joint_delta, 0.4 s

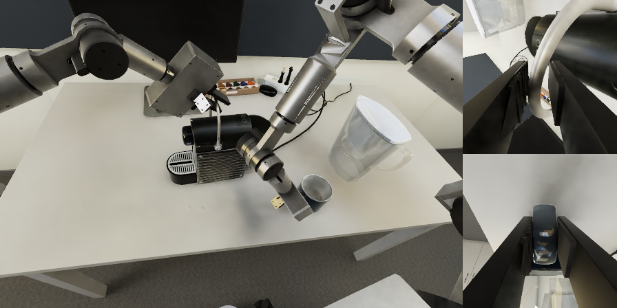R joints 32 85 -51 -99 105 62 7, 423 -361 57, 6 -54 -84, 99 11 0, 22. L joints -16 90 -30 -57 -75 55 103, 634 -174 289, 16 -74 -65, 6 67 -74, 20. Base. Head -20 52. Camera 213 -18 639, 57 -28 -77, -33 -94 11

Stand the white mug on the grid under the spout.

R561497539490555555435478 L500500500500500500500498 B500500500 E501500
